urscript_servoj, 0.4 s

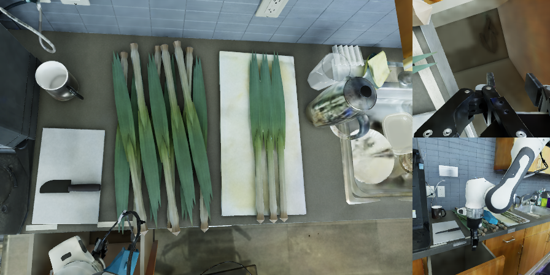R joints 7 11 38 -142 -13 150 -10, 333 341 132, 1 0 -100, -90 43 0, 42. Camera 489 141 998, 15 -16 -97, -16 -98 14
servoj([0.1174, 0.1979, 0.6545, -2.4747, -0.2335, 2.6111, -0.1718])
rq_move(133)

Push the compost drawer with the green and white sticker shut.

servoj([0.2845, 0.1655, 0.6281, -2.5154, -0.5319, 2.6606, 0.1719])
rq_move(250)
